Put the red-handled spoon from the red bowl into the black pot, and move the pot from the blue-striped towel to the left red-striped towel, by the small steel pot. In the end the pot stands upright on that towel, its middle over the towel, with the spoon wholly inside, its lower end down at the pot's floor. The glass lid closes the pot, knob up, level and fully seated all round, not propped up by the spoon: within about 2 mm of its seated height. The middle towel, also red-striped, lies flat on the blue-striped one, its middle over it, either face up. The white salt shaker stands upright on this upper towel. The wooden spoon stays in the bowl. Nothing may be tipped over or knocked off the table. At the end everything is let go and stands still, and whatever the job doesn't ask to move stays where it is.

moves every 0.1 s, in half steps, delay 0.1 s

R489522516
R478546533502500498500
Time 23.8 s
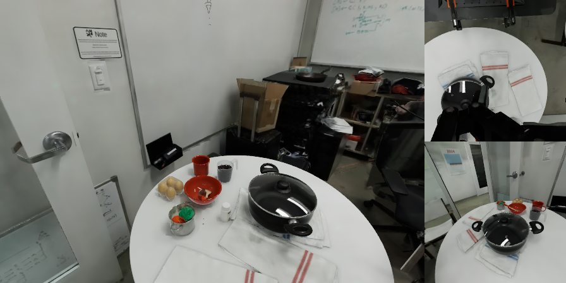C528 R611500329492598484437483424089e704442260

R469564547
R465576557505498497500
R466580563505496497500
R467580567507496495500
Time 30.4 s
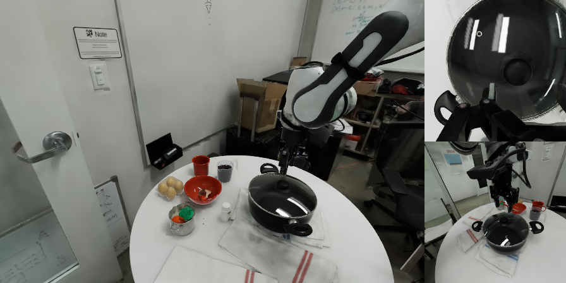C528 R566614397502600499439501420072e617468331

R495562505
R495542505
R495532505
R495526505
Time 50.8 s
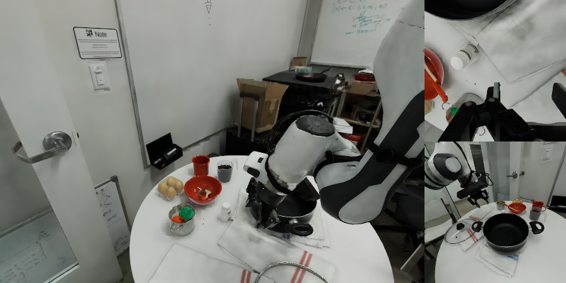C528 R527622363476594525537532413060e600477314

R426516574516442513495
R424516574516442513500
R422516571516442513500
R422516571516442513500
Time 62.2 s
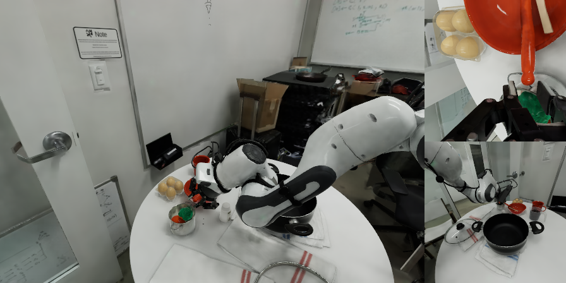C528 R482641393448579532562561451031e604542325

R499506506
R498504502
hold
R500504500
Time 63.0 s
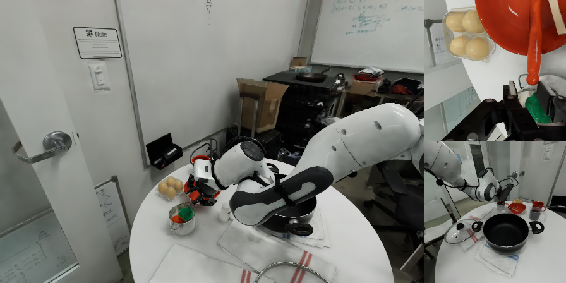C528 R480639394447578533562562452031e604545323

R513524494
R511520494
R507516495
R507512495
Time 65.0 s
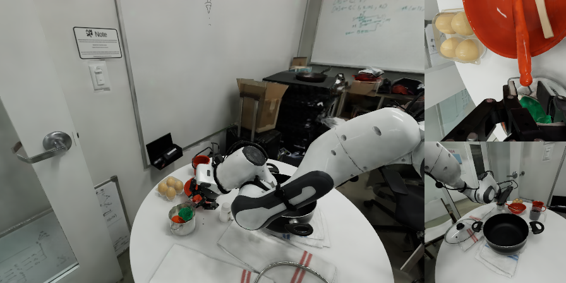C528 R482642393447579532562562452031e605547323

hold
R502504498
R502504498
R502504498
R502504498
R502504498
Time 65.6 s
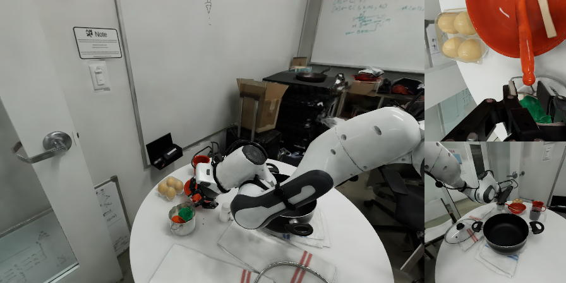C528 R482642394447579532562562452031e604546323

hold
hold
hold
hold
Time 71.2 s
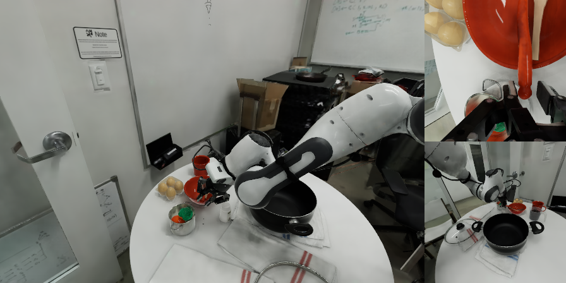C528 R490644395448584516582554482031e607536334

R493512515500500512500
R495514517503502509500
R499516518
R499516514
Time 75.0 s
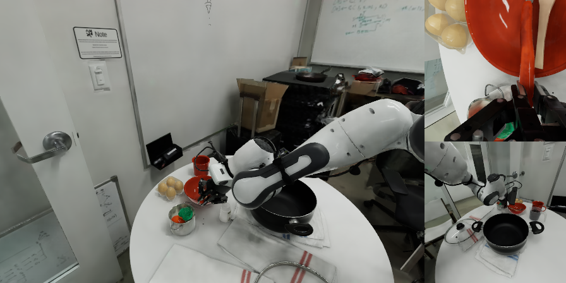C528 R489646397443581516579559482014e608543331

hold
hold
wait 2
R498494498
R499488496
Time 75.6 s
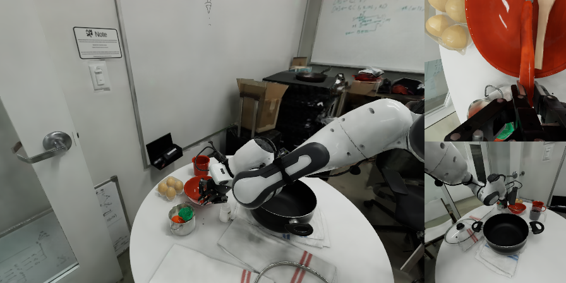C528 R489646397443581516579559482014e608542331

R499478492
R502468490
R504456487
R507444483
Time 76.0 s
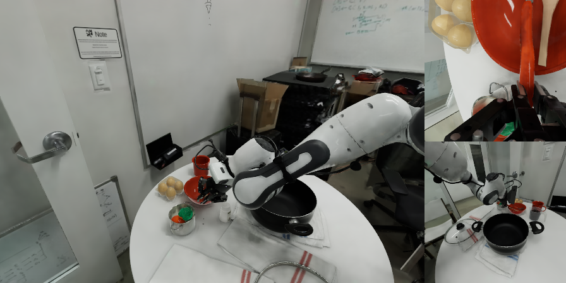C528 R489642396442580517578560483014e608535334

R512428480
R514414476
R517406473495498495490
R518400471495498495490
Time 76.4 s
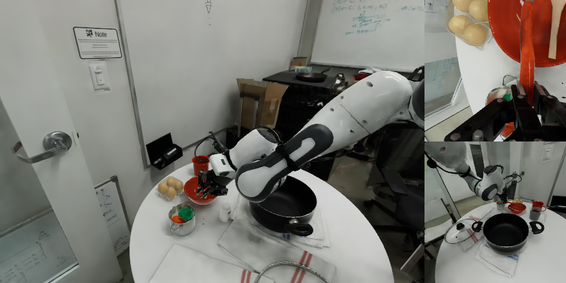C528 R489632396442580518578560483014e607524338

R517426473495498495490
R514454476
R512482478
R506498481
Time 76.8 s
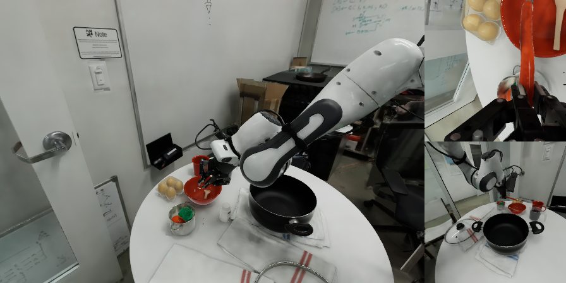C528 R491623394443581516579559482014e608512340

R499502484
R492498486
R490494490
R489492494
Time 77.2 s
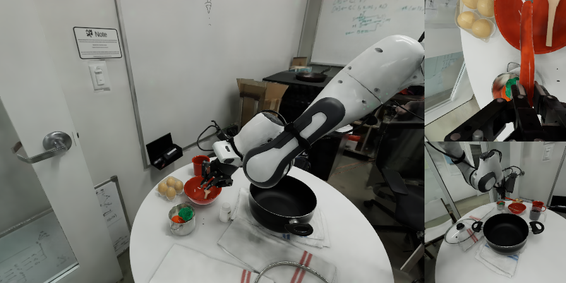C528 R493624393444581515579558482014e608510340

R489492496
R492496497
R496500499
hold
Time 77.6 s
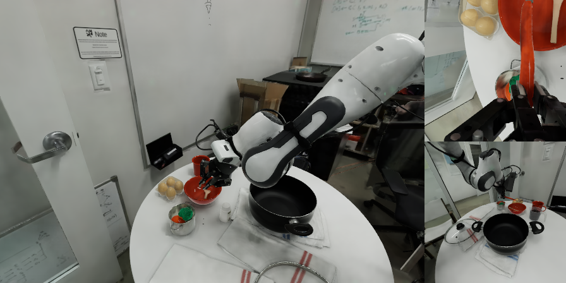C528 R491623392444581515579558482014e608510340

R500502502
R500502502
R500502502
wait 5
R522490504497512495490
R544478504492524488490
R567466502487534481490
R582450497486540477490
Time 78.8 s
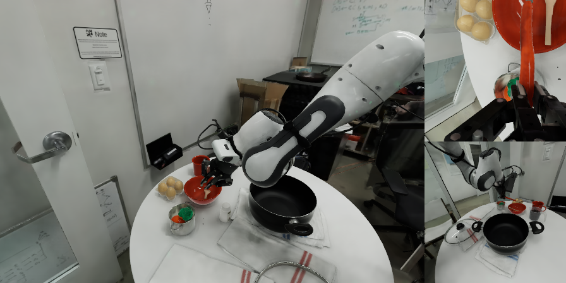C528 R494622394447583518578556473014e607506338

R593446490482542474490
R604448488481544472490
R612456488479544472490
R616466487479546472490
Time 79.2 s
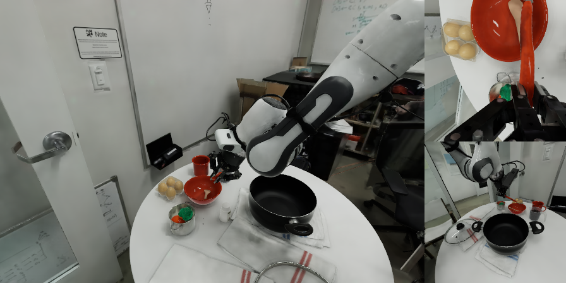C528 R505616395460589521575545452014e604493332

R617476485479546472490
R615482482481546472490
R613490482480544474490
R611494482480544474490
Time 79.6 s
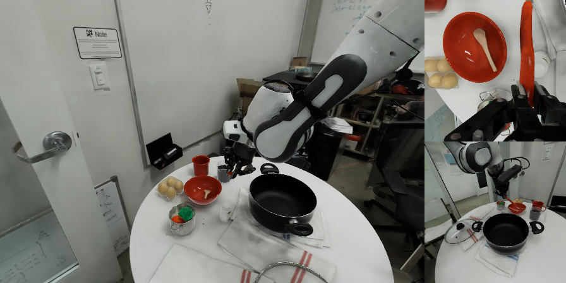C528 R520614396477595520566530432014e604483327

R611498482480544474490
R609498483480544474490
R606498485480544476490
R604498484480544476490
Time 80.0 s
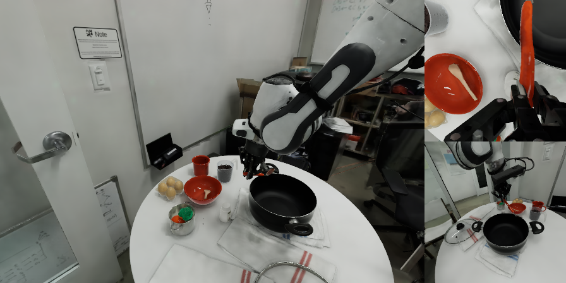C528 R535614396493599514552516416014e605478324

R594506485480544476490
R584514485482544476490
R564540485487530483490
R547566486492518488490
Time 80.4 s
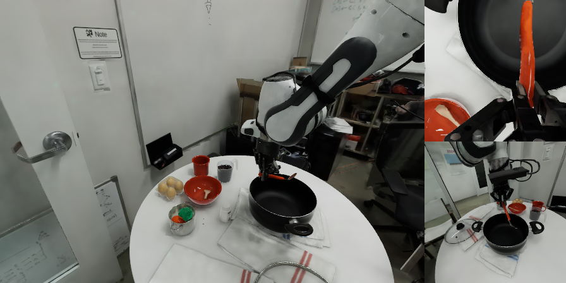C528 R548616395505600505533503406014e605478324

R528564489495508493490
R518582493497504495490
R504592499
R493578507
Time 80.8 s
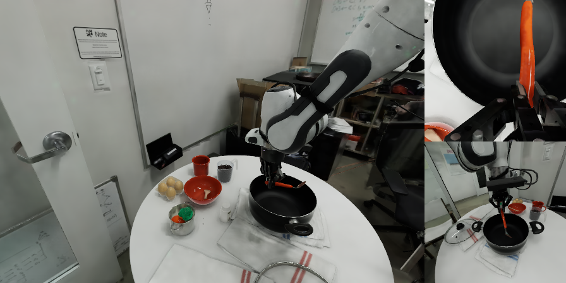C528 R553625393510600502530500404014e603482325

R486588510
R482596511
R482582511
R481584513
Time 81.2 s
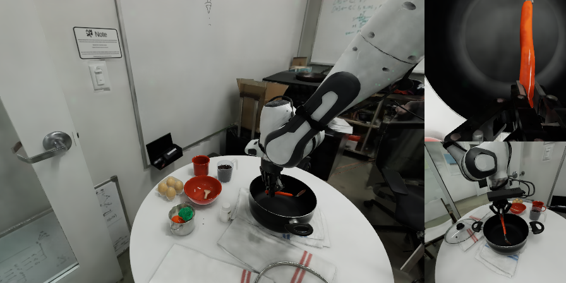C528 R554635392510599503530499404014e601489327

R481580513
R482574511
R482566511
R482560509
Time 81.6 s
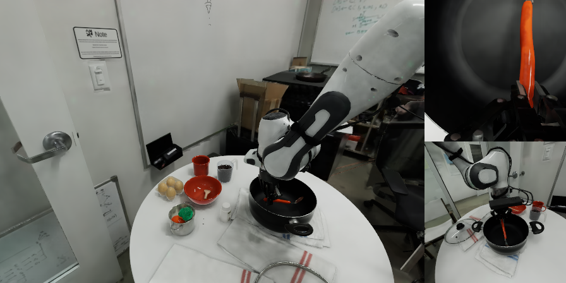C528 R554644393511599503530499404014e600497328

R482552509
R482546509
R484542507
R484540507
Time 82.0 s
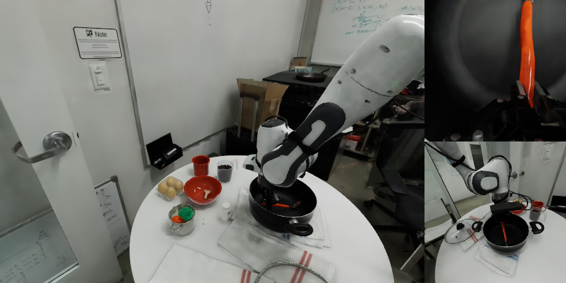C528 R553648393511599503530500404014e600501329

R485540505
R487544506
R489542506e511538520
R489538506
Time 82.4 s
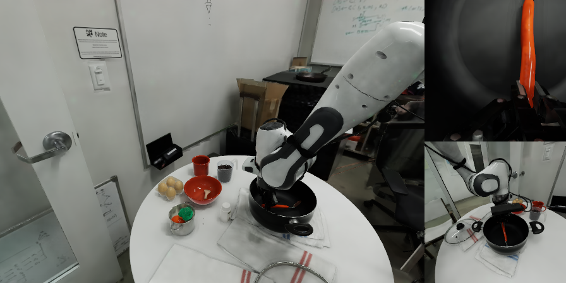C528 R553650393510599503529500404014e600503329

R491532506
R493526507
R493524505
R493524505
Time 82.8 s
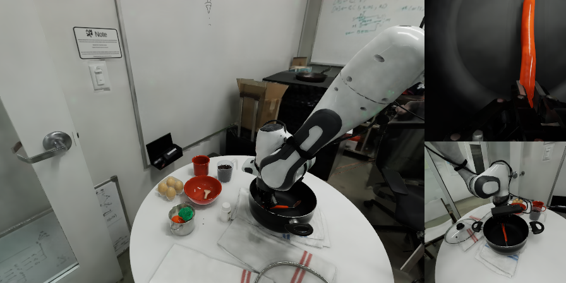C528 R552652393509600502529499404014e600505330

R493522505
R495516505
R497508506
hold
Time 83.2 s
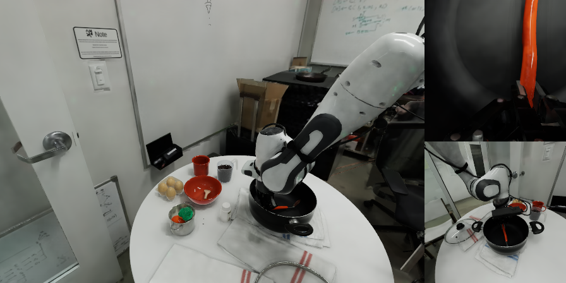C528 R552655394508600503529500404014e601507332

hold
R500494498
R500494498
R501494496
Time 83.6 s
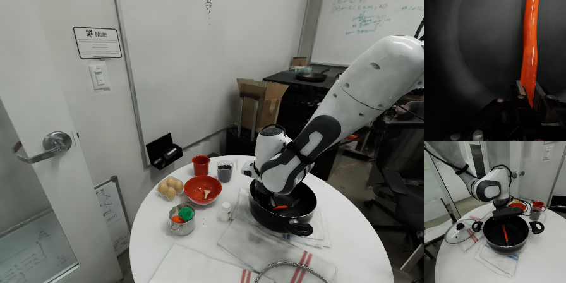C528 R551655394508600503530501404014e601508332

R503494496
R503494496
R502494498
R502494498
R502494498
R503496496500500500514
R503496496500500500514
R503496496500500500514
R503496496500500500505
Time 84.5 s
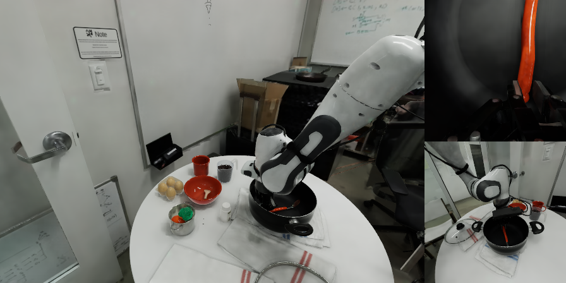C528 R551655394508600503530501404028e601508332

R503496496
R503496496
R503498496
R503498496
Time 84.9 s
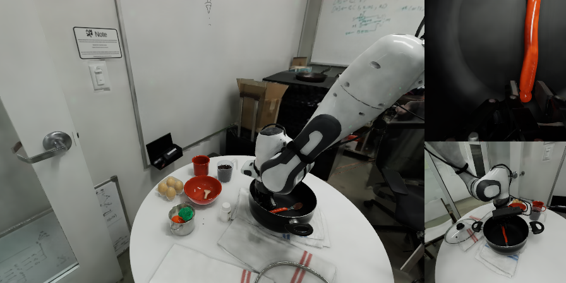C528 R551654394508600503530501404027e601507332

hold
hold
hold
R504462503500500502500
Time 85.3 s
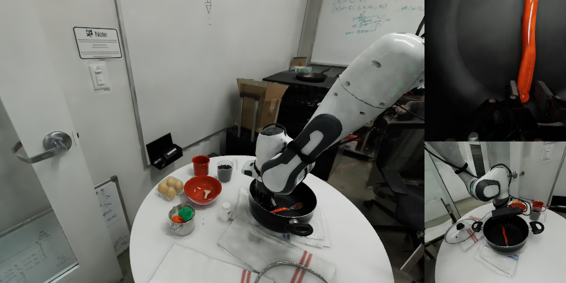C528 R552654394508600503530501404027e601505332

R508422503499500506500
R511380504497500508500
R518352501494498509500
R532342504492498511500
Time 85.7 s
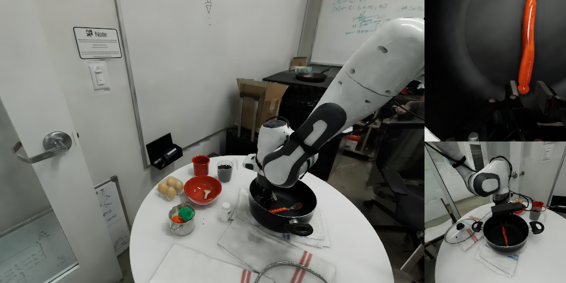C528 R551643396505600505529503404027e603496331

R546344504492500513500
R552382505492516511500
R554420504493530507500
R550456505493540505500
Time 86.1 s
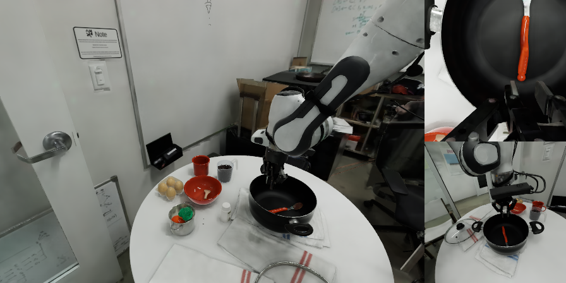C528 R558622399501600503521503402027e609479331

R545480508493548503500
R545492518496552501506
R548496527496554501506
R549494533498556502507
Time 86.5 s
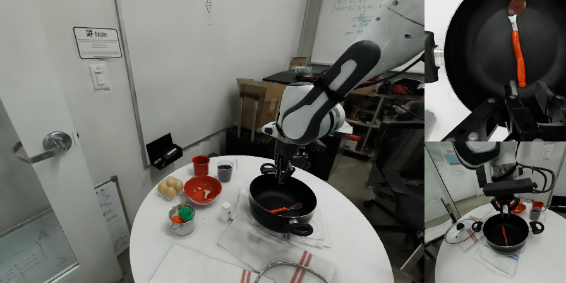C528 R565621400501600502501502400034e612475331

R547494535498556502500
R547492535497556504500
R545492535497554504500e516496513
R545492535497554504500
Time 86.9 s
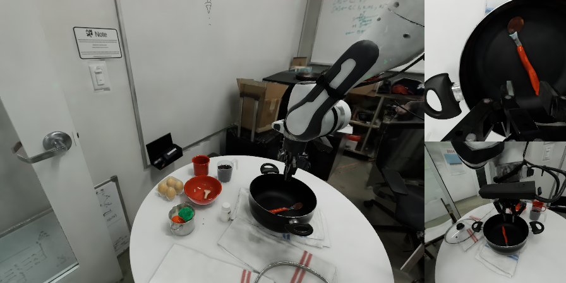C528 R573620405501600502475502403036e613474332

R546492537497556504500
R546490539497556504505
R544492536497554504505
R528492525497540504500
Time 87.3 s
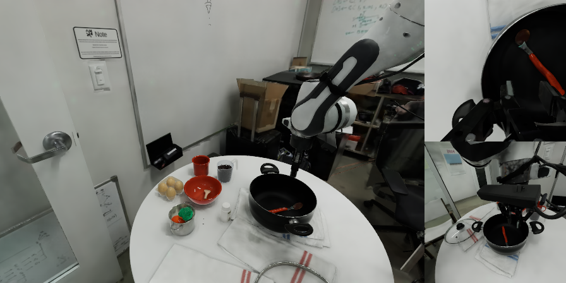C528 R582620411501600502448502415041e615474334

R525494521497536504500
R521494520495534503500
R519494520495534503500
R513494517495526503500
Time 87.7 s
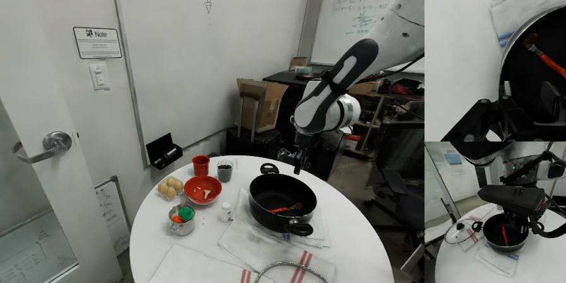C528 R586619413501600502437503423041e615474334

R512496514495522503500
R510496512495520503500
R510496512495520503500
R510496512495522503500
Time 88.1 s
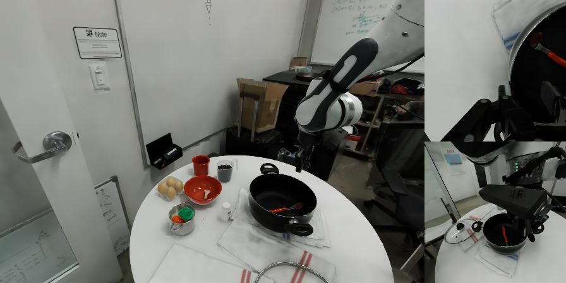C528 R588619415501600503430503429041e616474335

R510496512493522503500
R508498512493518503500
R503498509493514503500
R497498508495508503500
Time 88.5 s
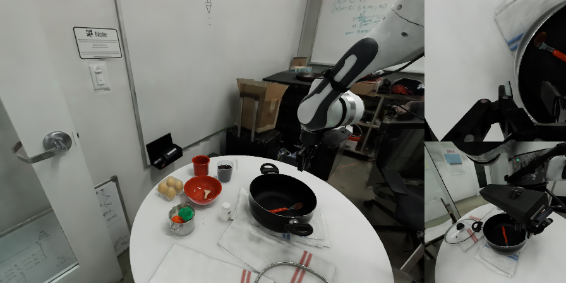C528 R591619416502600502424503435041e616474335

R493498505495506503500
R491498504495504503500
R491498504495504503500
R491500504495504503500
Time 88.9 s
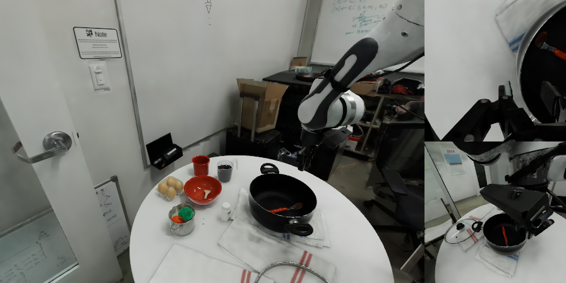C528 R591619416501600502423502436041e616474335

R491498504495504503500
R493498507
R492500509
R497502508
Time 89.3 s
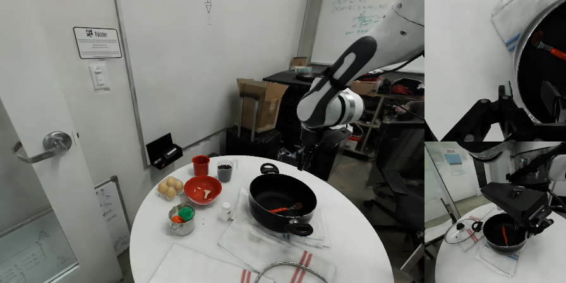C528 R590618416500600500422500437041e616474335

R499504504
R502506502
R502508502
R502508502
R500508502
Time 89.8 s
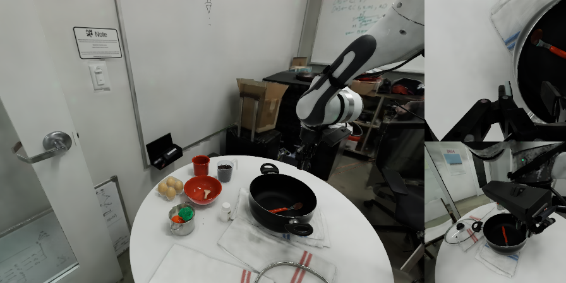C528 R590618417500600500422500438041e616474335

R500506502
hold
hold
hold
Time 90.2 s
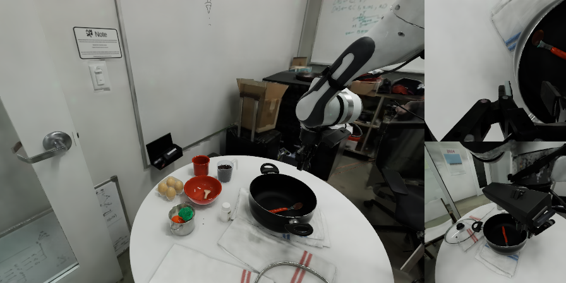C528 R590619417500600500422500437041e616475336

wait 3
R500528500
R500558500
R500566502
R499578506
R498576510
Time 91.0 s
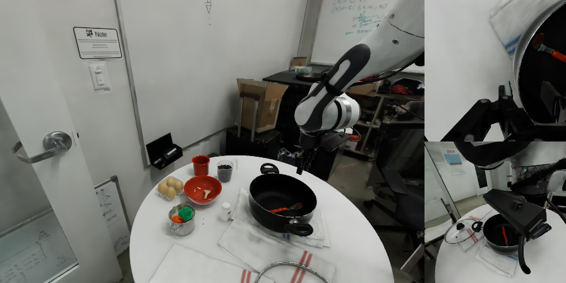C528 R591626416500600498422499437041e615479338

R496570511
R494560513
R494544513
R492534513
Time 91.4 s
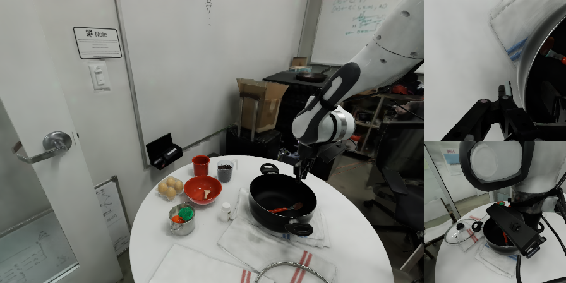C528 R591636416501600498422500437041e614486341

R492528511
R492524509
R494522509
R495522507
